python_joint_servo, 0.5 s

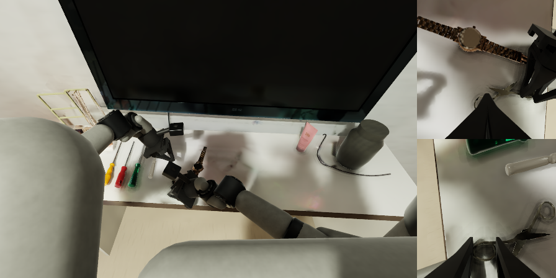R joints 1 13 -49 -99 -11 34 -26, 418 173 12, 25 73 -63, 94 -33 0, 23. L joints -21 46 -26 -98 -7 20 -78, 502 177 81, -11 -51 -85, -99 -4 15, 0. Torso joints 635. Base. Camera 63 61 628, 70 -1 -72, -2 -100 0
right.servo_j([0.013, 0.219, -0.860, -1.735, -0.197, 0.588, -0.450])
right.gripper.move(0.023)
left.servo_j([-0.360, 0.807, -0.461, -1.704, -0.117, 0.343, -1.370])
left.gripper.move(0.000)
torso.move(0.635)
base.move(0.000, 0.000, 0.000)

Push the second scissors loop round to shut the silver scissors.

right.servo_j([0.014, 0.225, -0.862, -1.746, -0.197, 0.602, -0.450])
right.gripper.move(0.038)
